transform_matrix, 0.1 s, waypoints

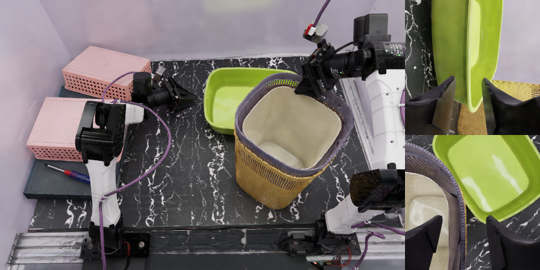R 342 -227 331, 48 62 -63, 79 -62 -1, 55. L 478 77 94, 47 -83 -29, 0 -33 94, 34. Camera -193 23 952, 52 2 -85, -1 -100 -3
right matrix: 0.393 0.786 0.477 0.342 0.486 -0.618 0.618 -0.227 0.780 -0.011 -0.625 0.331; gripper: 0.055
left matrix: 0.883 0.004 0.470 0.478 0.445 -0.330 -0.833 0.077 0.152 0.944 -0.293 0.094; gripper: 0.034

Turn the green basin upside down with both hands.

right matrix: 0.402 0.785 0.470 0.343 0.484 -0.619 0.619 -0.227 0.777 -0.022 -0.629 0.331; gripper: 0.013
left matrix: 0.888 0.002 0.460 0.478 0.436 -0.325 -0.839 0.077 0.148 0.946 -0.290 0.094
